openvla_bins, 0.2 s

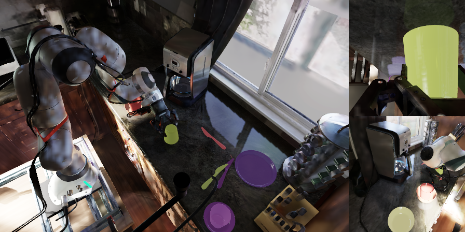R -15 83 1052, 45 89 4, 82 -44 36, 66. Camera 915, 0 -65 -76

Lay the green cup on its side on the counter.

128 128 128 128 128 128 73
